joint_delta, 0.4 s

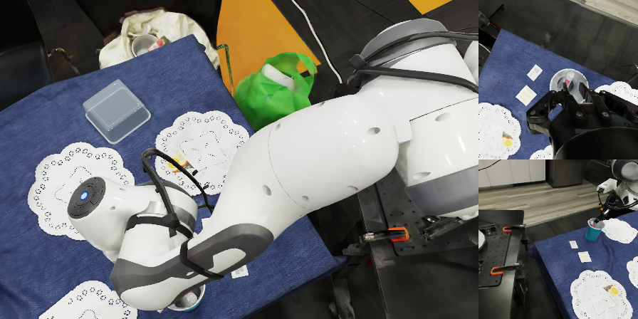R joints 26 47 -22 -93 37 118 30, 609 141 140, -25 24 -94, 72 69 -1, 33. Camera 515 322 1090, -6 -42 -91, -99 15 0

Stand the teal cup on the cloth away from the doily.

R502494499488502510493499
